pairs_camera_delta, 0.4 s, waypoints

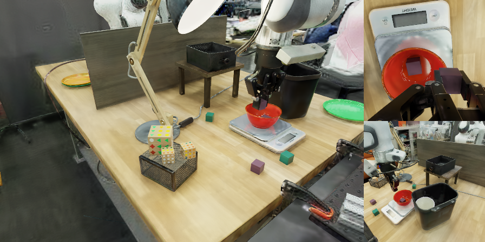R 230 -52 711, -2 87 49, -86 23 -45, 26. Camera 433, -2 -87 -49

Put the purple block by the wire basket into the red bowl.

position x=+16 y=-5 z=+57 rotation rx=-0.2 ry=-1.7 rz=-3.8 grip=-26
